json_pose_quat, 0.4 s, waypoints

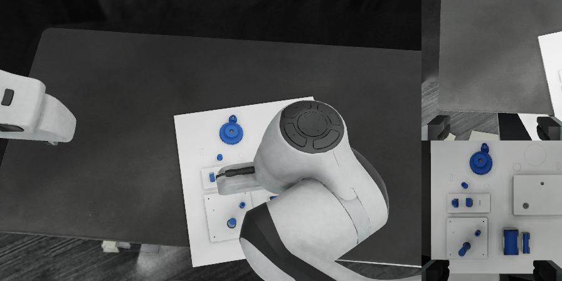R 297 -65 193, 0 0 -100, 18 -98 0, 75. L 329 344 325, 1 1 -100, -4 -100 -1, 78. Camera 150 41 807, 35 1 -94, 3 -100 0
{"right": {"position": [0.297, -0.065, 0.193], "rotation": [0.000, 0.996, 0.088, 0.001], "gripper": 0.075}, "left": {"position": [0.329, 0.344, 0.325], "rotation": [0.007, -1.000, 0.018, -0.006], "gripper": 0.078}}

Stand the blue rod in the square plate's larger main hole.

{"right": {"position": [0.305, -0.073, 0.199], "rotation": [0.001, 0.996, 0.093, 0.000], "gripper": 0.076}}
